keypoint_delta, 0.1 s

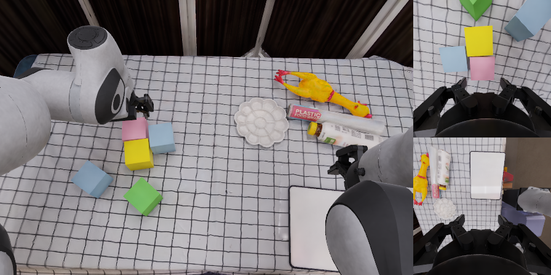R 252 517 93, -1 100 1, -7 1 -100, 85. L -206 728 359, 0 100 0, -99 0 -10, 85. Camera 831, 2 93 38, 100 -2 0

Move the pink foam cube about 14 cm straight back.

L503522506505500501496499499
